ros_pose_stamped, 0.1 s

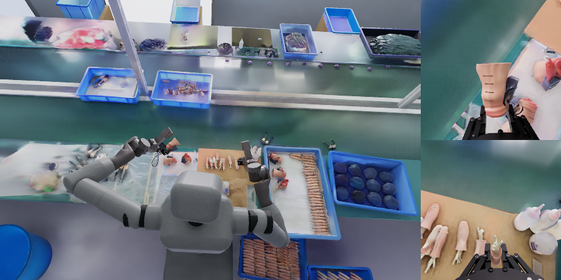R 431 -234 53, 63 14 -76, 25 -97 3, 15. L 467 226 67, 40 -38 -84, -77 -64 -8, 33. Camera -167 -36 1328, 49 0 -87, 5 -100 2
right_pose: {position: {x: 0.4307, y: -0.2344, z: 0.0535}, orientation: {x: -0.931, y: -0.121, z: -0.342, w: 0.030}}
right_gripper: {position: 0.0147}
left_pose: {position: {x: 0.4669, y: 0.2259, z: 0.0670}, orientation: {x: 0.863, y: -0.417, z: 0.271, w: 0.087}}
left_gripper: {position: 0.0327}

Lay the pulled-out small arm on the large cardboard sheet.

right_pose: {position: {x: 0.4290, y: -0.2523, z: 0.0303}, orientation: {x: -0.943, y: -0.070, z: -0.325, w: 0.024}}
right_gripper: {position: 0.0000}
left_pose: {position: {x: 0.4547, y: 0.2585, z: 0.0611}, orientation: {x: 0.896, y: -0.370, z: 0.234, w: 0.079}}
left_gripper: {position: 0.0000}
